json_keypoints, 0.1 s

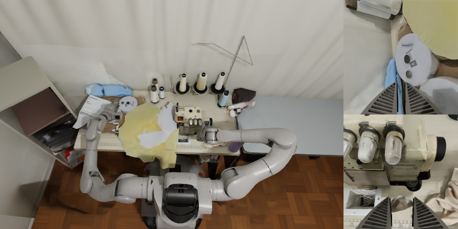R 427 -167 88, 42 4 -91, 2 -100 -3, 41. L 654 451 113, 83 -12 -55, -54 8 -84, 12. Camera -161 46 1324, 52 0 -85, 3 -100 2
{"right": {"points": [377.2, -171.7, 196.7, 426.5, -137.0, 88.5, 427.6, -197.9, 86.7]}, "left": {"points": [554.4, 465.3, 179.1, 645.0, 452.2, 99.8, 662.5, 449.6, 126.9]}}

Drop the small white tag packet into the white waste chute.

{"right": {"points": [359.1, -133.8, 181.7, 417.6, -103.5, 77.2, 412.2, -162.0, 73.8]}, "left": {"points": [554.5, 465.3, 179.2, 645.1, 452.1, 100.0, 662.5, 449.6, 126.8]}}
